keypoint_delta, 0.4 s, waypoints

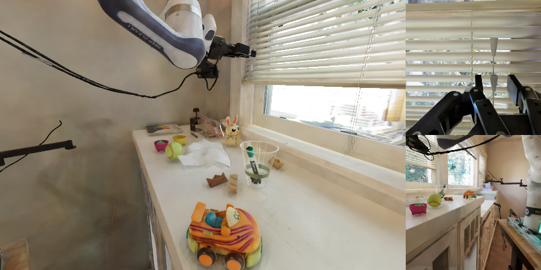R 167 -81 756, 93 11 36, -36 0 93, 36. Camera 281, 0 28 96, 100 1 0

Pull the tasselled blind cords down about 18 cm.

R487498496502499496499500504
